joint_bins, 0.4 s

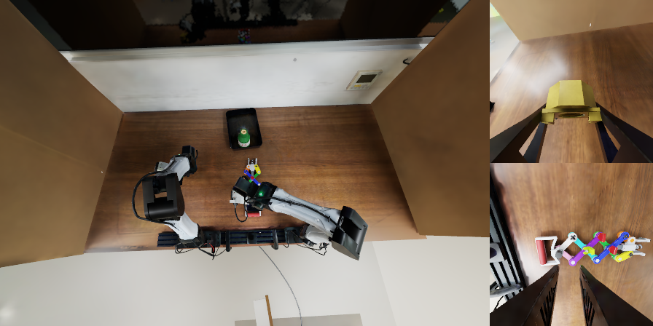R joints 59 86 60 -53 5 -28, 162 -2 117, 17 12 -98, 98 -6 16, 29. L joints 5 107 59 -45 -56 -85, 283 415 86, -11 82 -55, 99 4 -14, 61. Camera 28 26 910, 37 0 -93, -4 -100 -1

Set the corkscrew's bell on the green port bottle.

128 110 108 157 146 147 78 112 128 155 83 168 108 54
